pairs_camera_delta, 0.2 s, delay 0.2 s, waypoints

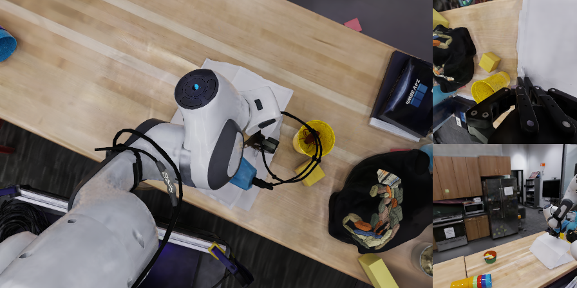R 92 2 896, 36 25 90, -82 -38 43, 9. Camera 1062, 1 -6 -100

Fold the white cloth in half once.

position x=+51 y=+23 z=+105 rotation rx=+2.0 ry=-2.5 rz=-0.7 grip=-9
